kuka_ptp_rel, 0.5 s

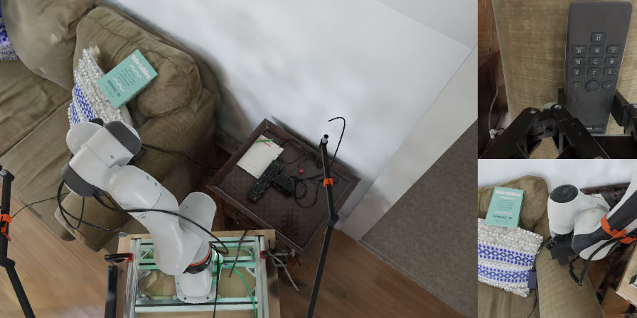R joints 64 31 -23 -132 16 161 67, 415 309 74, 7 -7 -99, 62 78 -1, 47. Camera -345 -155 1596, 45 0 -89, -2 -100 -1

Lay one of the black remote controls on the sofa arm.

PTP_REL {A1 0.61, A2 0.29, A3 -0.47, A4 0.20, A5 0.98, A6 -0.11, A7 -0.67}
GRIP(7.9)
